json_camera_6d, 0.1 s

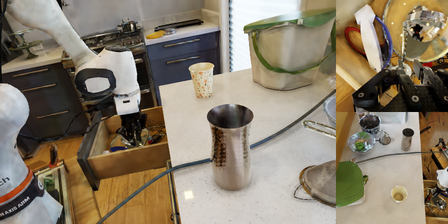R -120 106 784, 7 84 54, 57 -48 66, 27. Camera 373, -16 -85 -50
{"arm": {"position": [-0.120, 0.106, 0.784], "rotation": [-0.816, -0.263, 0.514, 0.573, -0.479, 0.665], "gripper": 0.027}}

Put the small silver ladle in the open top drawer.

{"arm": {"position": [-0.140, 0.049, 0.754], "rotation": [-0.812, -0.301, 0.500, 0.581, -0.498, 0.645], "gripper": 0.068}}
